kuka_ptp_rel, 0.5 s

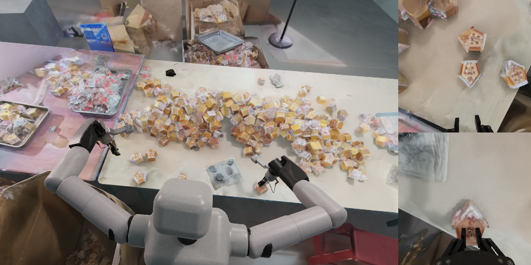R joints 94 68 -124 -92 73 57 15, 372 -383 58, 0 0 -100, 54 -84 0, 17. L joints -102 63 127 -64 -33 20 -66, 456 482 146, 5 -10 -99, -88 -48 1, 29. Camera -116 -28 1276, 56 3 -83, 9 -100 2

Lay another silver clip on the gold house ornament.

R: PTP_REL {A1 0.88, A2 0.42, A3 2.48, A4 -2.80, A5 5.56, A6 3.82, A7 -5.62}
L: GRIP(30.1)
